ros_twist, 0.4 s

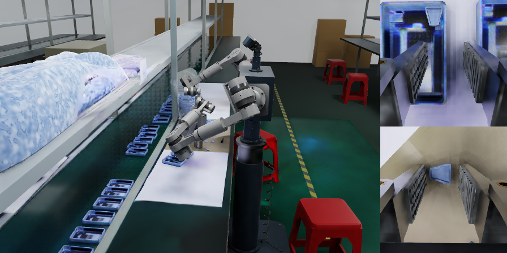R 253 -125 20, 0 0 -100, 77 -64 0, 30. L 341 57 48, 36 -12 -93, -32 -95 0, 32. Camera 36 1767 831, 13 -93 -34, -99 -14 0

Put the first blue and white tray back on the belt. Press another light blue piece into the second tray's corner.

right_twist: {linear: {x: 0.002, y: -0.007, z: -0.003}, angular: {x: -0.02, y: 0.00, z: -0.01}}
right_gripper: {position: 0.032}
left_twist: {linear: {x: 0.002, y: 0.001, z: -0.011}, angular: {x: 0.00, y: 0.00, z: 0.00}}
left_gripper: {position: 0.026}
